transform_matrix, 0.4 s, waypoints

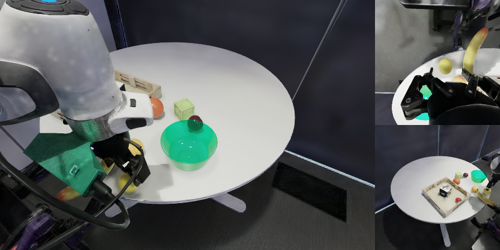R 363 -181 70, 0 0 -100, -1 100 0, 88. Camera 243 -423 463, 61 37 -71, 53 -85 1
matrix: -1.000 -0.011 0.002 0.363 -0.011 1.000 0.004 -0.181 -0.002 0.004 -1.000 0.070; gripper: 0.088

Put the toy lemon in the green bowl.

matrix: -1.000 -0.011 -0.002 0.366 -0.011 1.000 0.002 -0.183 0.002 0.002 -1.000 0.029
